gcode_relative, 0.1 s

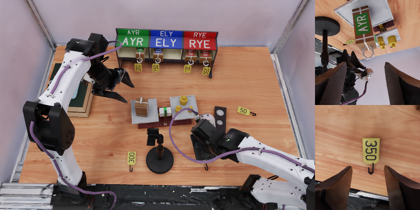R 151 -154 66, 39 13 -91, 27 -96 -2, 52. L 325 140 212, 1 -39 -92, 93 -33 14, 58. Camera -164 16 965, 50 1 -86, 2 -100 0

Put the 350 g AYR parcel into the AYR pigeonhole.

T1 G91 G1 X0.1 Y0.3 Z0.5 A-0.1 B0.1 C0.2 S53.0
T2 G91 G1 X-3.0 Y-3.2 Z-9.6 A-0.2 B1.3 C1.0 S57.6
